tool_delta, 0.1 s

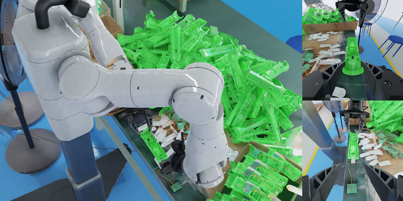R 70 1030 703, -37 71 60, 85 0 53, 59. L -27 1065 871, 39 56 -73, -87 -4 -49, 53. Camera 1141, 0 71 70, 100 0 0

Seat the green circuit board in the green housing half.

R500500500500500500501 L479499513500494505460
